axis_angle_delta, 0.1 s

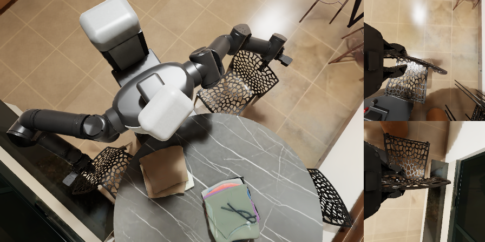R -1 -581 -49, 10 -31 -95, -91 -41 4, 25. L 37 779 -24, 11 8 -99, 33 -94 -4, 28. Camera 240 -35 1203, -15 10 -98, 55 84 0

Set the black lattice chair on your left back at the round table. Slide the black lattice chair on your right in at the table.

right position: 0.0 0.0 0.0; rotation: 0.66 0.66 0.37 0.1; gripper: 0.0
left position: 0.2 0.1 0.1; rotation: -0.06 0.05 1.00 1.0; gripper: 0.0
